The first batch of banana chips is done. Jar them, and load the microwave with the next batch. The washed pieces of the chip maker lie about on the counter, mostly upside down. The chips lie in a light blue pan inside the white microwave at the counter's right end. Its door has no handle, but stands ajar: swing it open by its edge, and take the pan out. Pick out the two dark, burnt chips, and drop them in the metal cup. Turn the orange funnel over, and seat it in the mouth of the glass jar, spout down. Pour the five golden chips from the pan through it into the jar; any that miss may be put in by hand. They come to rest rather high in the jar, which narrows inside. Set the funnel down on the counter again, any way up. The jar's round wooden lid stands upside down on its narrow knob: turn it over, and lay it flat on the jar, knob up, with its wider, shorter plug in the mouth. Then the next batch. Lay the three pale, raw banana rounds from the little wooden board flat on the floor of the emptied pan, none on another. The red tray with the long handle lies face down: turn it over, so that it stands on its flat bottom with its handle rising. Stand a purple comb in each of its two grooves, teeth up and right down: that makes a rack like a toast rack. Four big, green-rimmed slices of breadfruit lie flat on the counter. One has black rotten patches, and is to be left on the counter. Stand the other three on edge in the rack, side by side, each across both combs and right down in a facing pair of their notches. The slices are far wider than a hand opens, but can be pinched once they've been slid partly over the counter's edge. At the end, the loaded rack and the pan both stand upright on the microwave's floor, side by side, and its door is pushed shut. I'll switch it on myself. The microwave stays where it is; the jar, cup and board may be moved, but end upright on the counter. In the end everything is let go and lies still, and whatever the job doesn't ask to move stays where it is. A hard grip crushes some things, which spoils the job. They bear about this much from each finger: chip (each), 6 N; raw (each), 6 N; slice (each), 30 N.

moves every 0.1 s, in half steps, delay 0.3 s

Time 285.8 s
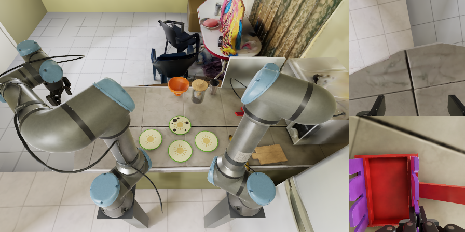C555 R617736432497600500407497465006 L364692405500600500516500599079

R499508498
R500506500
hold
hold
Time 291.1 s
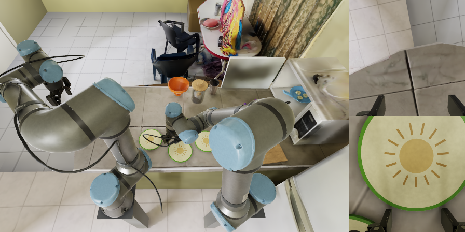C555 R501750380500600500417500445066 L364692405500600500516500599079

R519500474
R512500482
R513500483
R515500479
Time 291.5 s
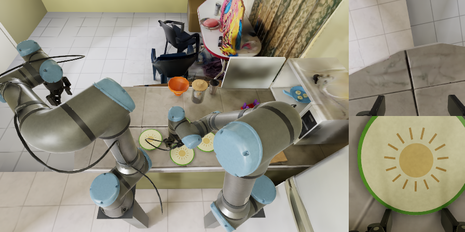C555 R504750374500600500417500445066 L364692405500600500516500599079

R520500473
R519500474
R519500474
R519500474
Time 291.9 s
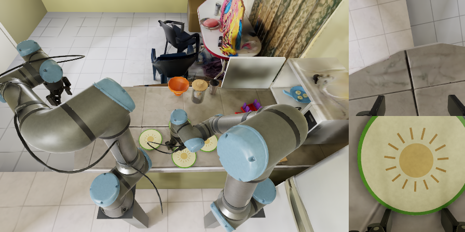C555 R507750370500600500417500445066 L364692405500600500516500599079

R513500483
R513500483
R513500481
R517500476
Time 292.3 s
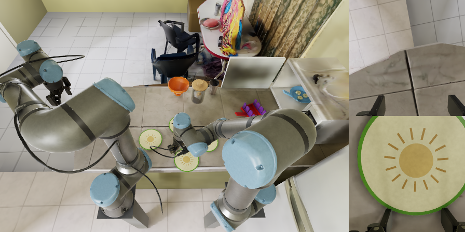C555 R510750366500600500417500445066 L364692405500600500516500599079

R516500478
R515500479
R513500481
R511500485
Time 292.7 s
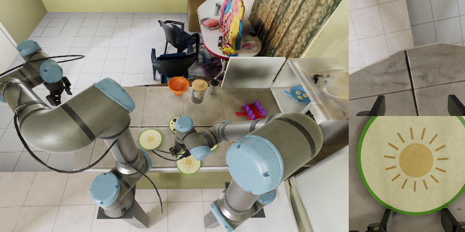C555 R512750362500600500417500445066 L364692405500600500516500599079

R509500486
R507500490
R504488495
R500476503
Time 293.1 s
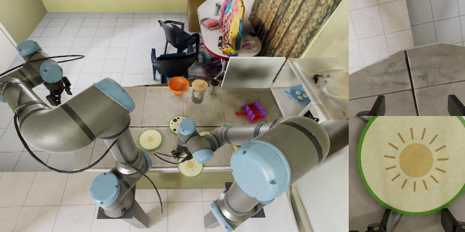C555 R515750358500600500417500445066 L364692405500600500516500599079

R497466507
R497466507
R498476504
R500490503
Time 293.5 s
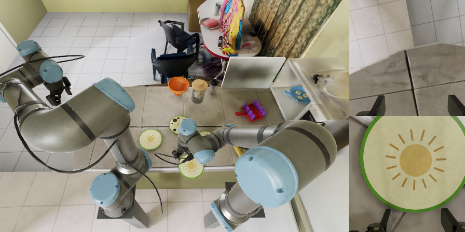C555 R515748358500600500417500445066 L364692405500600500516500599079

hold
hold
hold
R500498490505498494460
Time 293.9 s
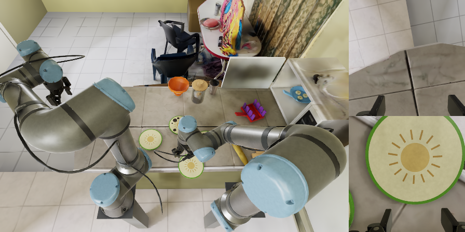C555 R515744358500600500417500445066 L364692405500600500516500599079

R501496477512496489460
R500494473515494487461
R503494473516494488477
R502494472517494486492
R502494472515494487500
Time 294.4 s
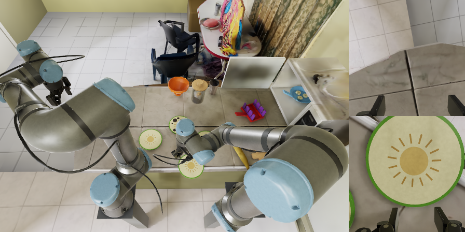C555 R515744356505600505418506444042 L364692405500600500516500599079

R500494473515494487500
R502496472517494486500
R500496473517494486500
R502498472517494486500
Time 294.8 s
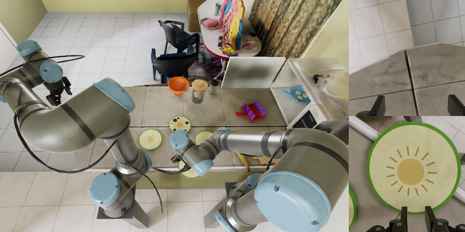C555 R515742352512598514421518442026 L364692405500600500516500599079

R502498472517494486500
R502498472517494486500
R502498472517494486500
R502498472518492484500
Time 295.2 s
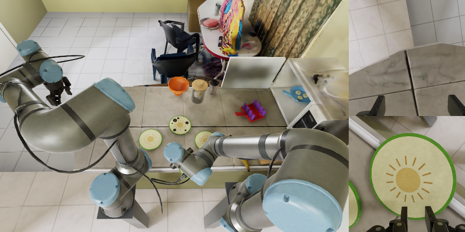C555 R515741346520594526425532442026 L364692405500600500516500599079

R500498473518492484500
R501500474518494484500
R502500472520494483500
R502500472518494484500
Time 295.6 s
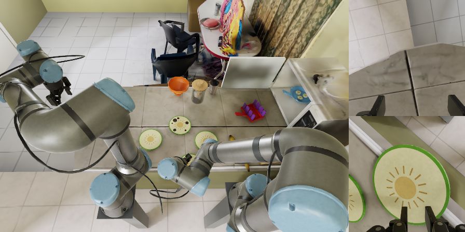C555 R516741341528588538432546443026 L364692405500600500516500599079

R500500473520492483500
R500500473520492483500
R500502473520492483500
R500502473520492483500
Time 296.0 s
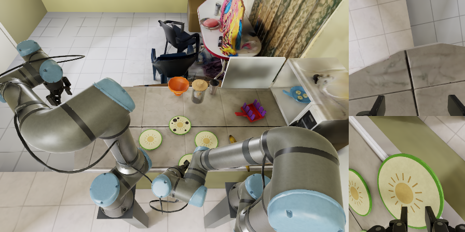C555 R516741336535580549439559447026 L364692405500600500516500599079

R500502473522492482500
R500502473522492482500
R500502473522492482500
R502504472522492482500
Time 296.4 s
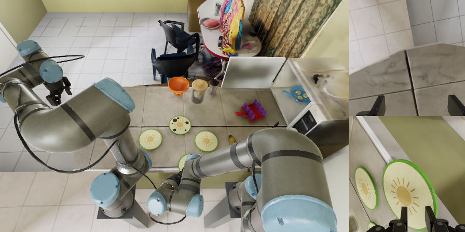C555 R516741331540569561449572452026 L364692405500600500516500599079

R500504473520492483500
R501508477524492478500
R500510480528490475500
R500516490533488471500
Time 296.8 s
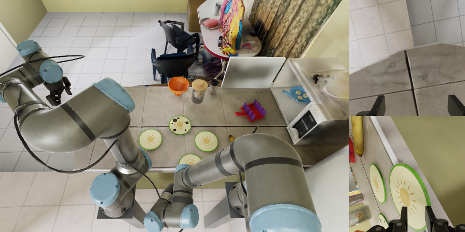C555 R516741326544555572460583461026 L364692405500600500516500599079

R502518499533488474500
R502522506533488471500
R501522504533488471500
R503522508530488473500
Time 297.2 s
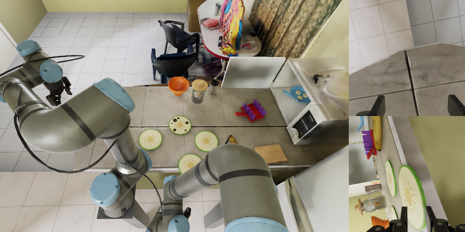C555 R517743323546533582477594475026 L364692405500600500516500599079

R504520509528488477500
R503512508518492484500
R501506509510496493500
R505502511
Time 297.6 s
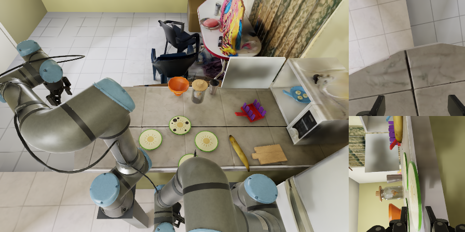C555 R517747325543508590495600494026 L364692405500600500516500599079

R509502516
R508502514
R507500513
R505500511
